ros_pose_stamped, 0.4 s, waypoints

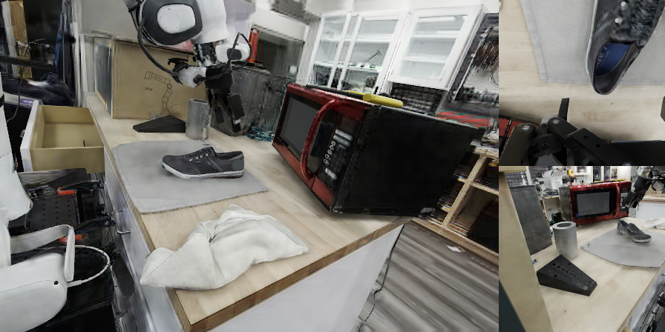R 505 -124 153, 36 -4 -93, 6 100 -2, 88. Camera 134 -662 310, 61 70 -37, 78 -60 18
pose: {position: {x: 0.5049, y: -0.1235, z: 0.1531}, orientation: {x: 0.028, y: 0.982, z: -0.013, w: 0.184}}
gripper: {position: 0.0876}

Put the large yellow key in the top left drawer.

pose: {position: {x: 0.5878, y: -0.1822, z: 0.2585}, orientation: {x: -0.253, y: 0.956, z: -0.081, w: 0.123}}
gripper: {position: 0.0431}
